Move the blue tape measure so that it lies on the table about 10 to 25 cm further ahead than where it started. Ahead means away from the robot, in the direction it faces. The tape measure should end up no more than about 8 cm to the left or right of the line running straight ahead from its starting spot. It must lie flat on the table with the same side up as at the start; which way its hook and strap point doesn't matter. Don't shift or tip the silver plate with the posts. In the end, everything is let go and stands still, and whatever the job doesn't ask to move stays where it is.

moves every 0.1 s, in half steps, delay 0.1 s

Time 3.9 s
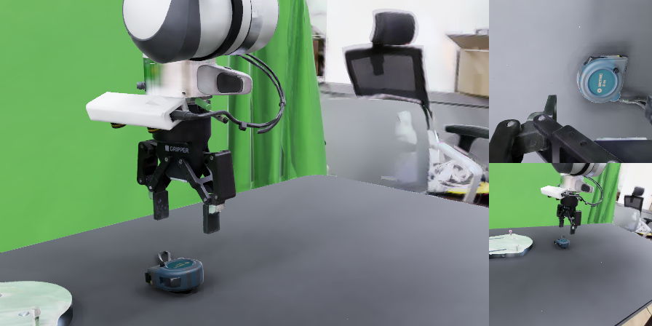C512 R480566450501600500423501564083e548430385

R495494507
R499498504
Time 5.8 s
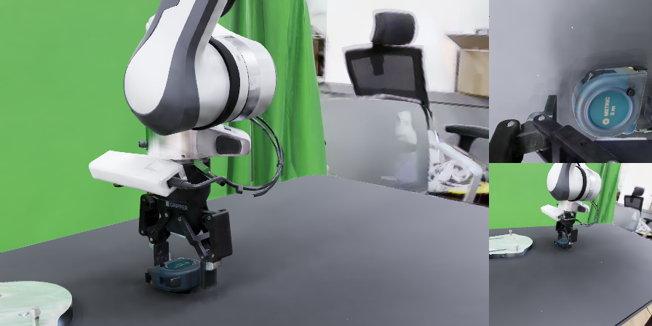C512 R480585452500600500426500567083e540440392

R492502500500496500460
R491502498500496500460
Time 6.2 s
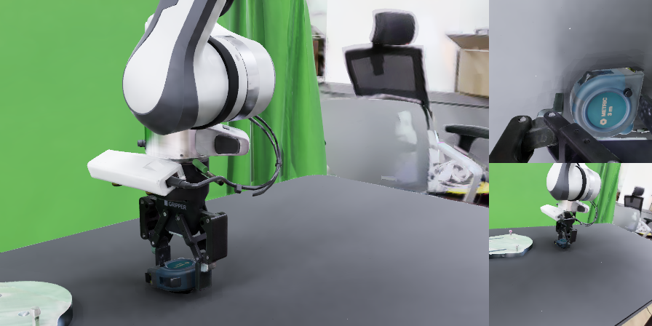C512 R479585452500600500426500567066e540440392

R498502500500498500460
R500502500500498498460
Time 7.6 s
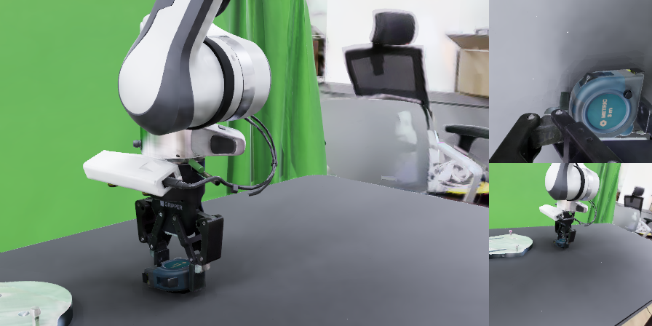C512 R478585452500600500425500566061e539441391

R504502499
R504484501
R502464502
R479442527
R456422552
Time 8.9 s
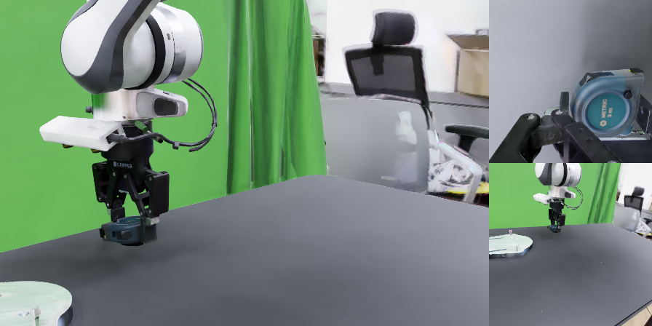C512 R457579477503600500424502565061e531461400

R467524536499502506490
R477512525499502506490
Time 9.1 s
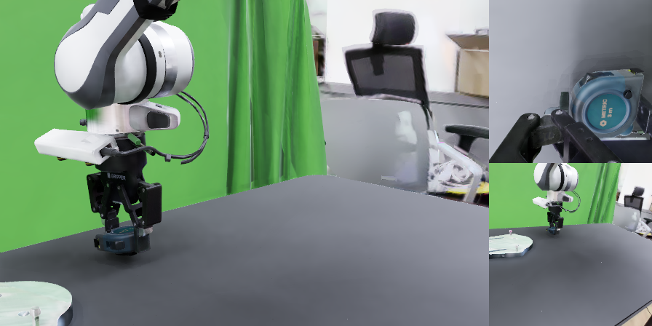C512 R456583479503600500424503565061e530465402

R482498520499502506490
R485496516499502506490
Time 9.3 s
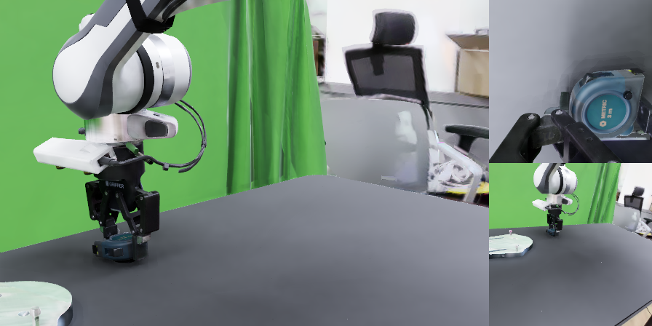C512 R455585480503600500424502565061e529469402

R488500513499502506490
R488506511499502506490
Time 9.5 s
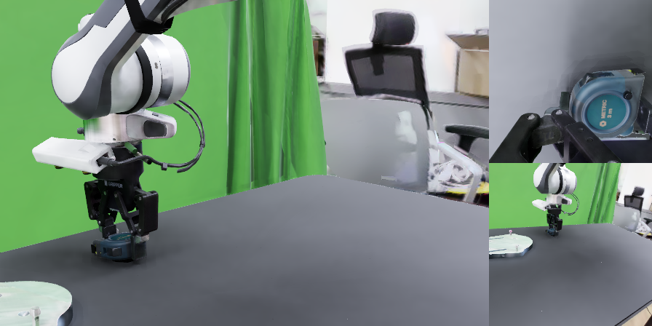C512 R455585480503600500424502565060e529469402

R490506510499502506490
R490506510499502506490
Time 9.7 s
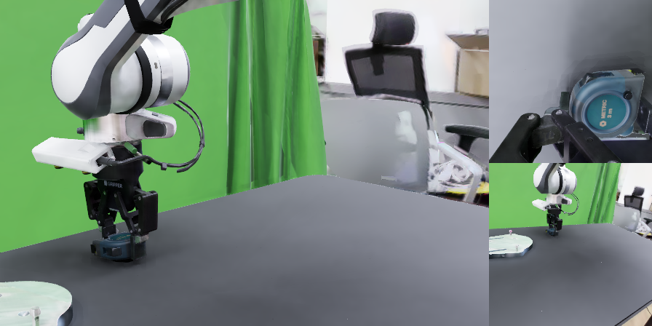C512 R454585480503600500424502565060e529469403

R490506510499502506490
R490506510499502506490
R492506510499502506490
R492506510499502506490
R492506510499502506490
R492506510499502506490
R492504510499502506523
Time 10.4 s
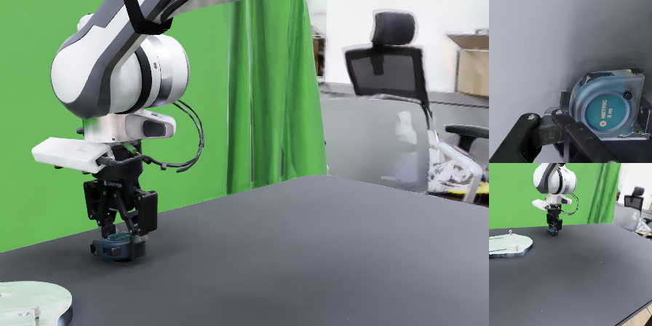C512 R454585480503600500424502565060e529470403

R492504510499502506523
R492498510499502506523
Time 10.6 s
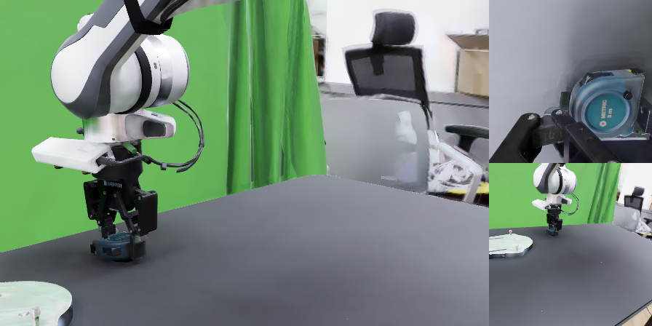C512 R454585480503600500424502565064e529470403

R490490510499502506517
R488442513502502508508
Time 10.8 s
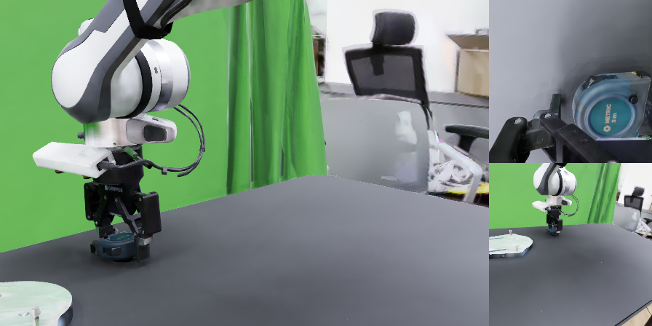C512 R455587480504600499424503565080e529470403

R488398513502502508500
R490352508501502506500
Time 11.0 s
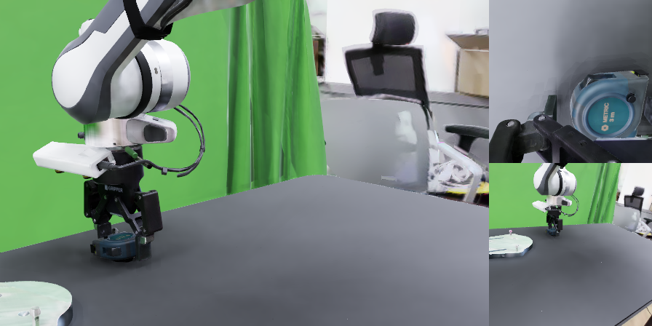C512 R454586481503600500425502566083e529470403

R498318502
R503348497
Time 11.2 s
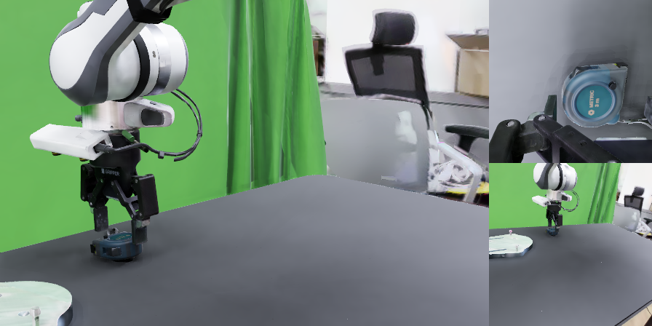C512 R453578482501600501425501566083e530467402

R507396492
R510446490
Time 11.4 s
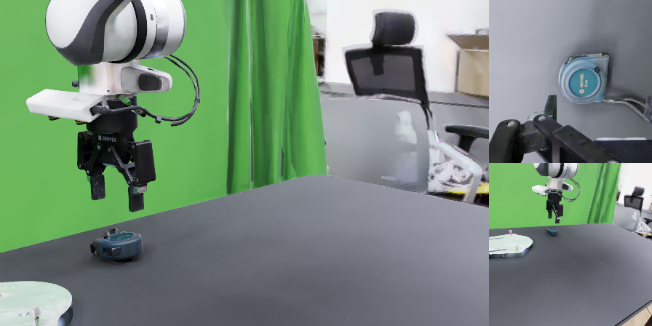C512 R452564483501600501425500566083e531462401

R512478489
R512488489
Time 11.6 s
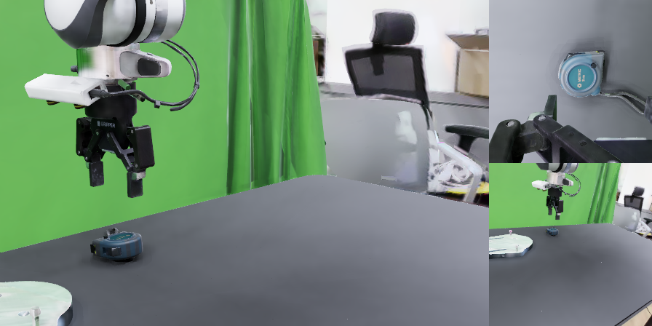C512 R452564483501600501425500566083e532461401

R510484490
R507480492
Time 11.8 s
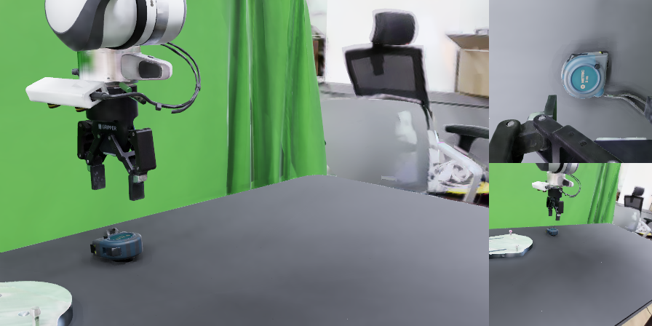C512 R452564482501600500425501566083e532461401

R505478495
R503482497
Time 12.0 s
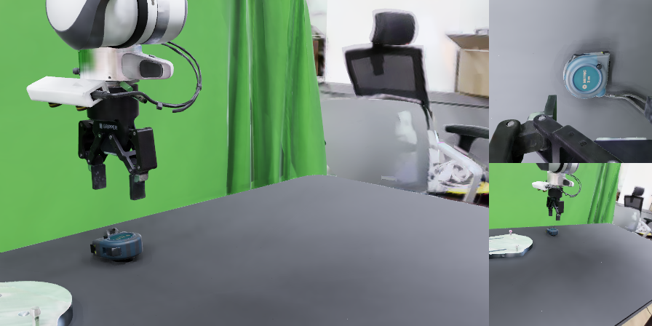C512 R453563482501600500425501566083e532459400

R503490497
hold
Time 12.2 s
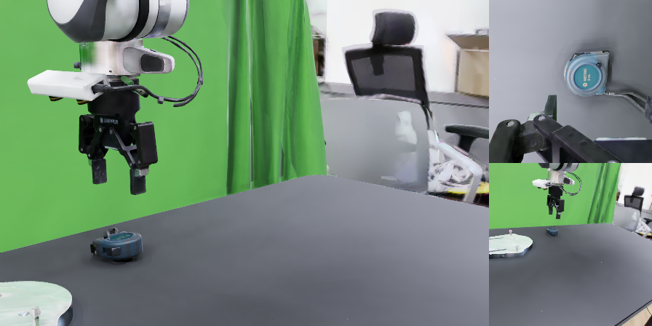C512 R453562481501600500425501566083e533458400

R500504500
R497506503
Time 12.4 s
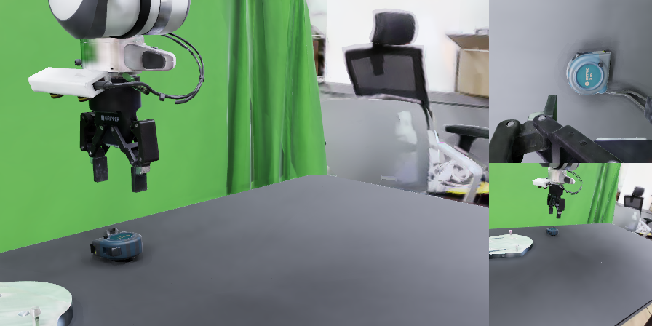C512 R454561481501600500425501566083e533457400

R495504505
R493504506
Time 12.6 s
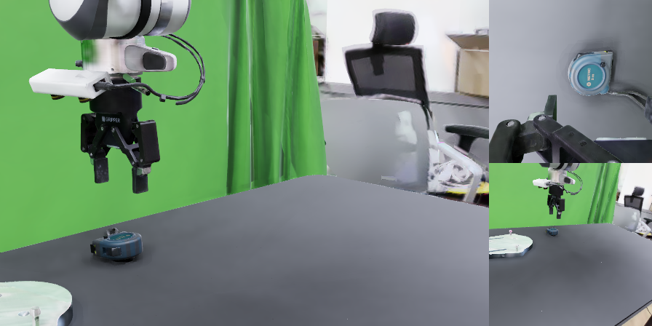C512 R454561481501600499425501566083e533457400

R495502505
R495504505
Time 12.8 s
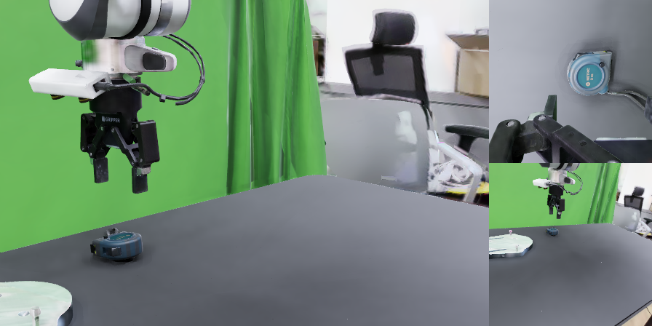C512 R454561481501600500425501566083e533457400

R497504503
R497504503
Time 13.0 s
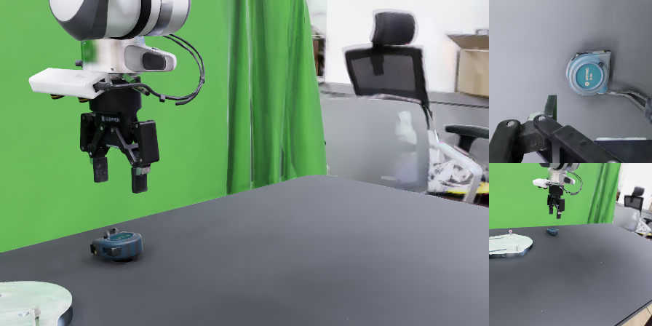C512 R454561481501600500425501566083e533457400

R497504503
R497504503
R497504503
R497504503
R497502503
R497500503
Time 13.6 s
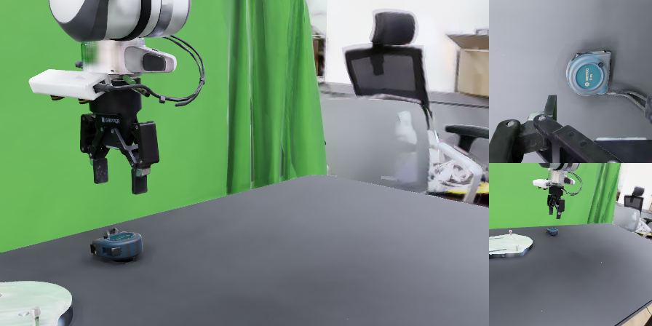C512 R454562481501600500425501566083e533457400

R497498503
R497498503
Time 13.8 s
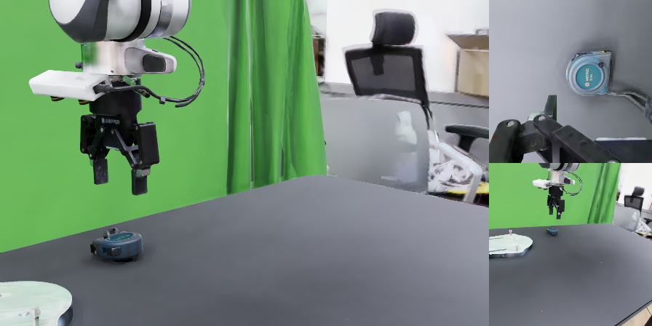C512 R454562481501600500425500566083e533457400

hold
hold
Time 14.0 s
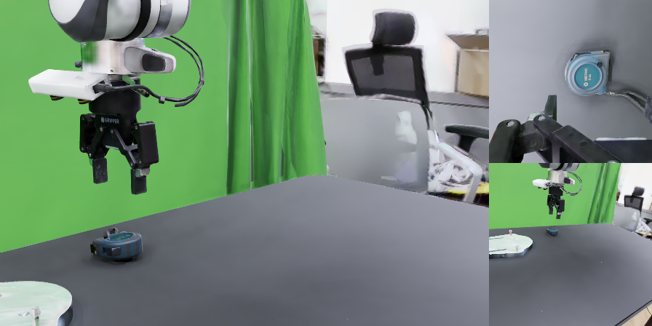C512 R453562481500600500425500566083e533457400

hold
hold
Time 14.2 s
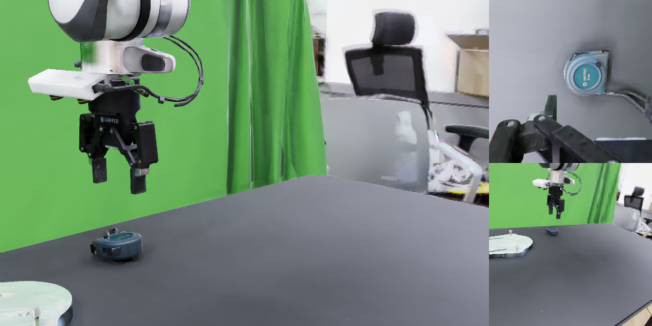C512 R453562482500600500425500566083e533458400

hold
hold
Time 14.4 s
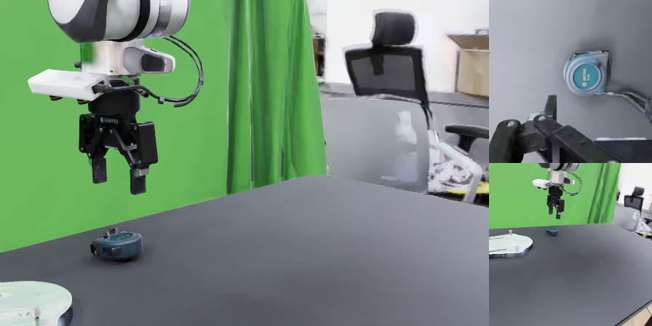C512 R453562482500600500425500566083e533458400

hold
hold
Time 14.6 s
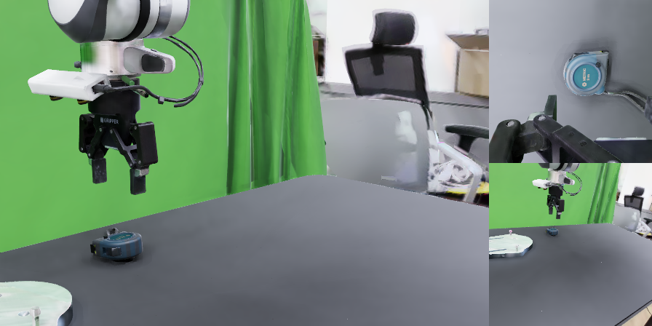C512 R453562482500600500425500566083e533458400

hold
hold
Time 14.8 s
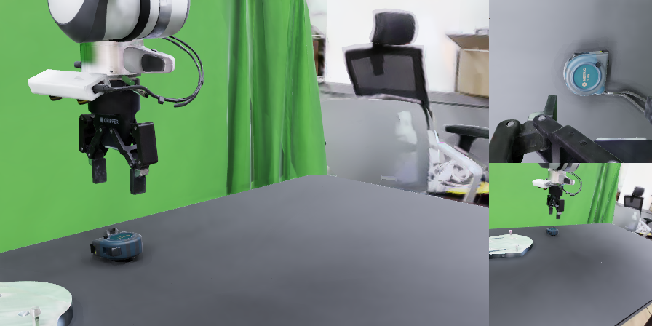C512 R453562482500600500425500566083e533458400

hold
hold
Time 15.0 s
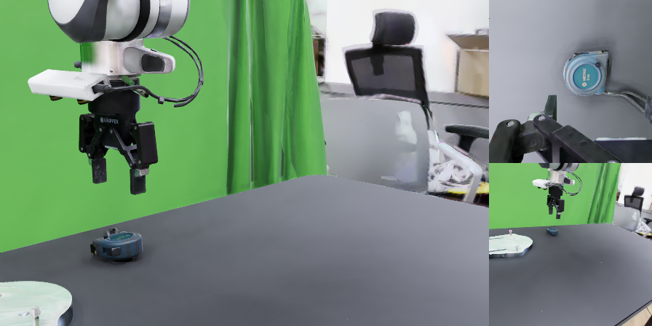C512 R453562482500600500425500566083e533458400

hold
hold
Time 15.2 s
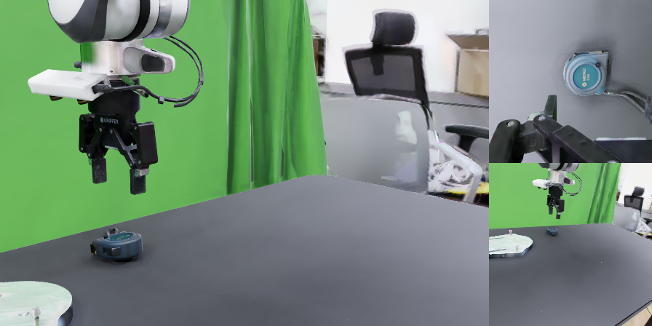C512 R453562482500600500425500566083e533458400

hold
hold
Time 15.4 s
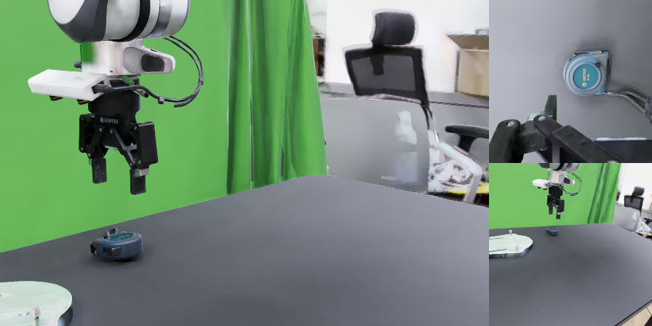C512 R453562482500600500425500566083e533458400

done
